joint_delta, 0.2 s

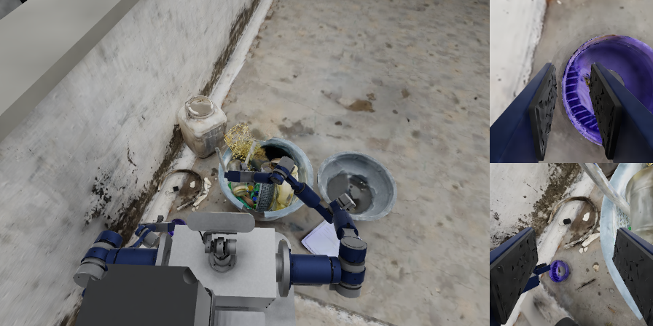R joints -45 80 44 -107 40 81 53, 445 6 451, 43 57 -70, 29 -82 -49, 54. L joints -64 -73 116 -107 4 51 -36, 338 361 67, 42 -12 -90, 1 -99 14, 23. Camera -182 -49 1554, 53 0 -85, 3 -100 2

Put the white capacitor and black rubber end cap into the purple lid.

R499502497501493502505501 L513521501400491581494529
